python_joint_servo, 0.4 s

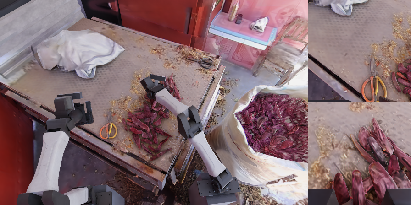R joints 30 152 138 -41 34 43, 565 -68 35, 69 -25 -68, -38 -92 -5, 22. L joints 0 73 71 -41 1 -1, 337 306 215, 72 -1 -69, 0 -100 2, 73. Camera -127 -5 971, 57 -4 -82, -10 -99 -3
right.servo_j([0.521, 2.647, 2.411, -0.724, 0.597, 0.742])
right.gripper.move(0.022)
left.servo_j([-0.003, 1.277, 1.231, -0.717, 0.010, -0.019])
left.gripper.move(0.073)

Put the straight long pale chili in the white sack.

right.servo_j([0.516, 2.645, 2.407, -0.732, 0.589, 0.739])
right.gripper.move(0.017)
